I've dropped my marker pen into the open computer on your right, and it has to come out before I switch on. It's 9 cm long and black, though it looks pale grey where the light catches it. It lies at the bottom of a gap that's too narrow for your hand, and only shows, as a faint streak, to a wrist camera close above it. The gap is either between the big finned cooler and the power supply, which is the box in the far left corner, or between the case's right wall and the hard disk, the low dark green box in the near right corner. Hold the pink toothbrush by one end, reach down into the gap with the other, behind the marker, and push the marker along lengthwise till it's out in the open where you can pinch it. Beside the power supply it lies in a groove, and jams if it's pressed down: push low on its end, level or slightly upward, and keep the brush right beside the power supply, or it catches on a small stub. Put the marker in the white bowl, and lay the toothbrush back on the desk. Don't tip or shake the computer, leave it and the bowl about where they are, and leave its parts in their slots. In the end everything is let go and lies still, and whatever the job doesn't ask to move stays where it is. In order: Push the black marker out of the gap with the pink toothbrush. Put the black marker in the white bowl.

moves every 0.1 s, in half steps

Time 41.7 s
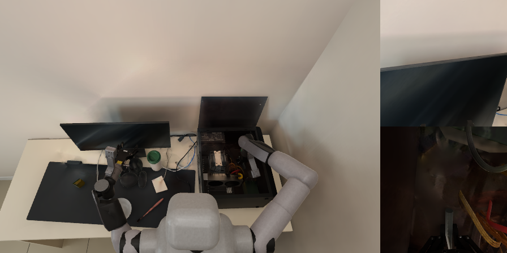C558 R587820387509600503403509477011e614714327 L429767389523524594597500477071e440795264

R500468500
R500478502
R502490502e506504496
Re506508496
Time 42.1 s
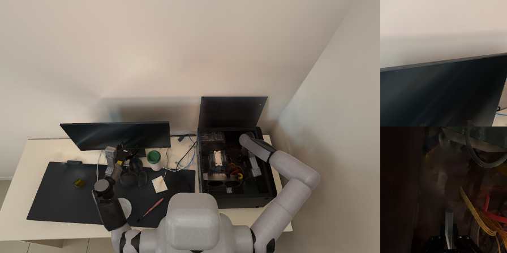C558 R587816387509600503403509477011e615713326 L429767389523524594597500477071e440795264

hold
hold
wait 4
R484470501504502508490
R468442502507506514490
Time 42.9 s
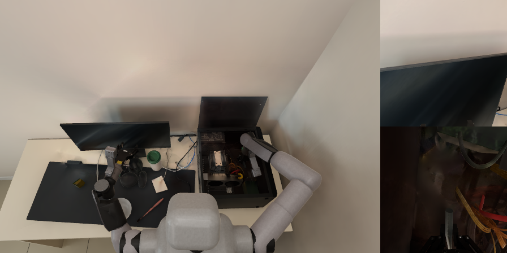C558 R585813387505600503403506478011e616712324 L429767389523524594597500477071e440795264

R458420504511506521490
R452414506513506523490
R446408503511506523490
R442404501511504523490
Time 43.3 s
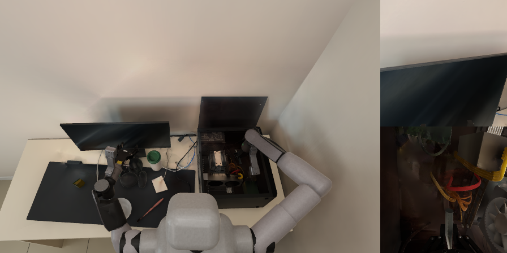C558 R574797386490599509402492482011e620707317 L429767389523524594597500477071e440795263

R438404499511502523490 L500506496502500502500
R434408495511500523490 L502510492504500504500
R426416492509498522490 L503524482504502506500
R421422488505498522490 L505530474505502510500
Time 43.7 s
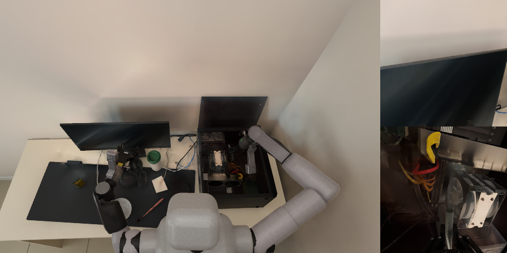C558 R560779384473595514405476482011e622703313 L430769387523522595597505476071e442795259

R415436484503496520490 L508540464507502514494
R409446483501496520490e492494508 L510544458509504514494
R403460477497496518490e487498517 L510548454509504514493
R401470475495494518490 L510548454509502516500
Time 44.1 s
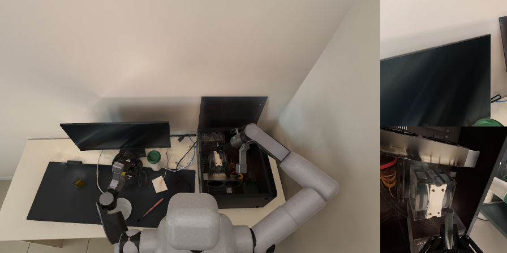C558 R542769381459590513410462480011e620701314 L432776380523516596595519474064e447792246

R399482469493494516490 L512546453507502516494e510468422
R398490467491496514490 L514544453507502514500e500464422
R396500465487494513490 L519544449507504516494
R396506463487494513490 L519544449507504516500
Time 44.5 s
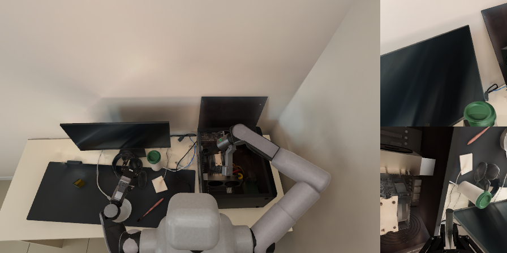C558 R521767374449586506415451480011e614699320 L435783370523511597591532474057e449786232

R398516463485496511490e460514546 L517540447509504514495
R396522459484496509490e457522550 L517536447509504514500e495456440
R394530457484498509490 L517534445507502514495e487450441
R396534455484500509490 L523536443507504516500
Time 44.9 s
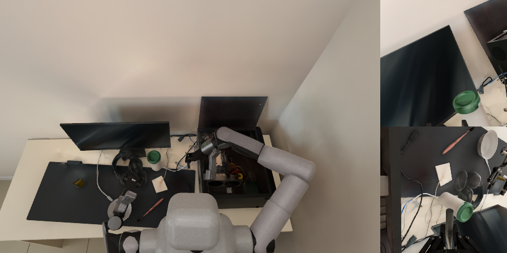C558 R503770368443582498419444484011e606701328 L437787362524506597587543476052e450779222

R398540453482500509490 L523532443509504516494
R400544455482502509490 L521528441509504514500e500456458
R402548457482504507490e442546543 L521524439509502514495e492452458
R402550455482504507490e440554541 L525526437507504516500
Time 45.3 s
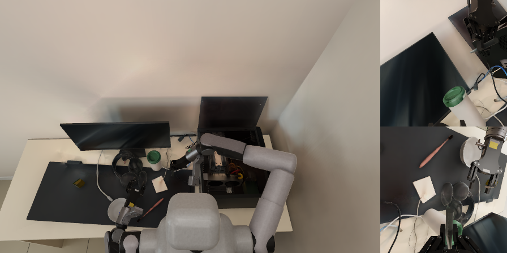C558 R481779359437577489423437495011e594708338 L443792349527500596579558478045e452770213

R404552455482506509490 L525522439507504514495
R406554459482508507490 L521518443507502512500e509464472
R410556465484510505490 L516514453505502510500e495464476
R411556469486512505490 L518512457503504510500
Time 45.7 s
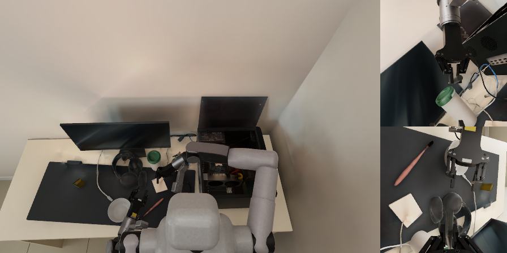C558 R462789353432572485427433508011e581717343 L447794338529497596572566480041e453764209

R423552474486512505490e445562515 L512508471504502506500
R433548479488512505490e453562510 L505506480502500504500e483480489
R455534486492510504490 L503504490e464478490
R473520489494506502490 L506506494
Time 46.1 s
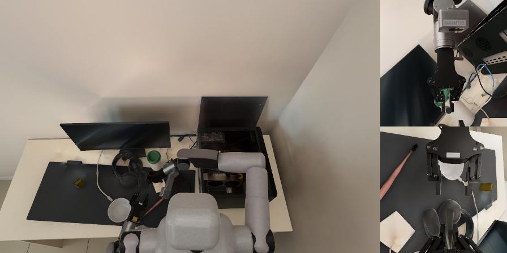C558 R451797350429569486430431518011e573726345 L448795335530496595570568481041e452760207

R486508495 L502502498
R494502496 Le490496499
hold
hold
